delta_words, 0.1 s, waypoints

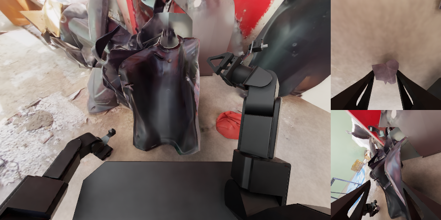R 174 325 373, -53 31 79, 68 71 18, 69. L -311 716 161, 0 100 -2, 84 -1 -54, 50. Base. Camera 751, 0 86 50, 100 0 0

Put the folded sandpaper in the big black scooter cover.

R right 1 down 2 near 1 ccw 1 open 1 L up 50 tipaway 1 close 5 B500500501
